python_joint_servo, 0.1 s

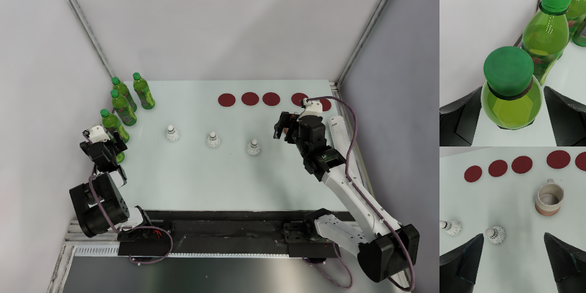R joints 21 56 46 -14 16 18, 321 -219 228, 92 6 -39, -1 -98 -18, 86. L joints 30 77 20 45 1 1, 327 490 120, 86 47 -21, 48 -88 -1, 86. Camera -178 4 939, 51 3 -86, 1 -100 -2
right.servo_j([0.361, 0.982, 0.800, -0.243, 0.273, 0.321])
right.gripper.move(0.086)
left.servo_j([0.527, 1.350, 0.350, 0.786, 0.020, 0.018])
left.gripper.move(0.086)

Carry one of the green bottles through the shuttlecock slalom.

left.gripper.move(0.081)
